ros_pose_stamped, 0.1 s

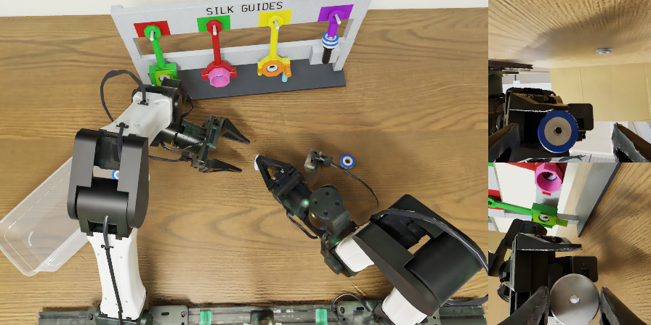R 307 -11 103, 76 62 -21, -6 -26 -96, 33. L 332 38 94, -24 -89 -38, 96 -28 5, 57. Camera 43 39 904, 32 -1 -95, -2 -100 0
right_pose: {position: {x: 0.3072, y: -0.0112, z: 0.1031}, orientation: {x: -0.728, y: 0.275, z: -0.313, w: 0.545}}
right_gripper: {position: 0.0326}
left_pose: {position: {x: 0.3317, y: 0.0377, z: 0.0941}, orientation: {x: 0.673, y: 0.487, z: -0.433, w: 0.350}}
left_gripper: {position: 0.0572}

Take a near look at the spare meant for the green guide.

right_pose: {position: {x: 0.3072, y: -0.0093, z: 0.1058}, orientation: {x: -0.722, y: 0.278, z: -0.315, w: 0.549}}
right_gripper: {position: 0.0000}
left_pose: {position: {x: 0.3278, y: 0.0351, z: 0.0998}, orientation: {x: 0.648, y: 0.500, z: -0.456, w: 0.349}}
left_gripper: {position: 0.0580}
